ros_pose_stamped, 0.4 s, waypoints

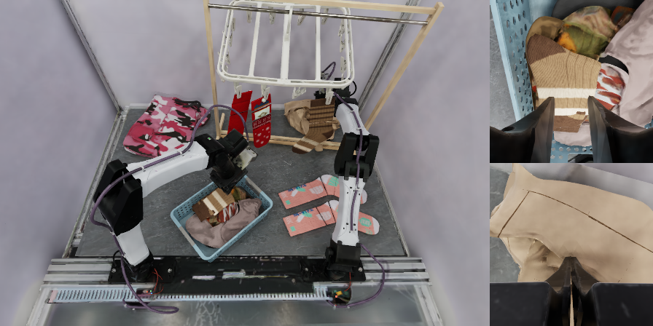R 649 -332 99, 76 26 -60, 30 -95 -3, 0. L 244 45 118, 19 -21 -96, -72 -69 1, 31. Camera -193 1 891, 57 -2 -82, -1 -100 2
right_pose: {position: {x: 0.6493, y: -0.3320, z: 0.0991}, orientation: {x: -0.884, y: -0.130, z: -0.441, w: 0.080}}
right_gripper: {position: 0.0000}
left_pose: {position: {x: 0.2440, y: 0.0448, z: 0.1181}, orientation: {x: 0.909, y: -0.389, z: 0.132, w: 0.061}}
left_gripper: {position: 0.0309}

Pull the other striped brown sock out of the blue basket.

right_pose: {position: {x: 0.6625, y: -0.2985, z: 0.1350}, orientation: {x: -0.851, y: -0.164, z: -0.487, w: 0.106}}
left_pose: {position: {x: 0.2440, y: 0.0448, z: 0.1181}, orientation: {x: 0.911, y: -0.387, z: 0.133, w: 0.057}}
left_gripper: {position: 0.0296}
